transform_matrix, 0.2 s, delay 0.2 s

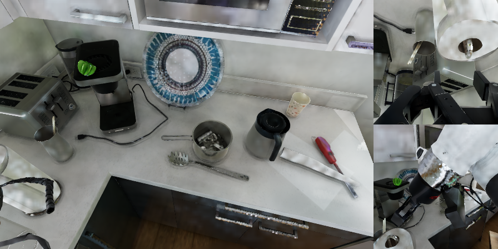R 525 386 369, 61 10 -78, -17 98 -1, 48. Camera 132 -73 798, 62 -15 -77, -23 -97 0
matrix: -0.770 -0.175 0.613 0.525 -0.141 0.985 0.103 0.386 -0.622 -0.007 -0.783 0.369; gripper: 0.048

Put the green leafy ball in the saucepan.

matrix: -0.709 0.033 0.704 0.574 0.020 0.999 -0.027 0.333 -0.705 -0.005 -0.710 0.390; gripper: 0.087
